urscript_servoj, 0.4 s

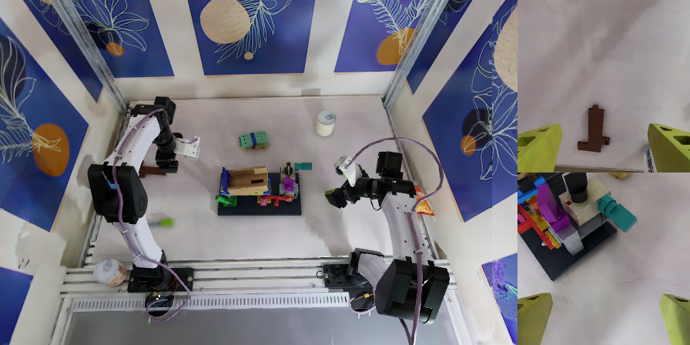R joints -12 59 43 -45 -38 -49, 253 -254 145, 49 53 -69, 74 -68 0, 84. L joints -5 107 96 -74 -1 89, 371 278 133, 7 2 -100, -100 4 -7, 68. Camera -169 -15 949, 51 1 -86, -2 -100 -2
servoj([-0.2050, 1.0330, 0.7424, -0.7847, -0.6700, -0.8580]) # right
rq_move(24) # right
servoj([-0.0854, 1.8749, 1.6712, -1.2843, -0.0181, 1.5449]) # left
rq_move(68) # left

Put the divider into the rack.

rq_move(21) # right
servoj([-0.1269, 2.0301, 1.6467, -1.1462, -0.4381, 1.5604]) # left
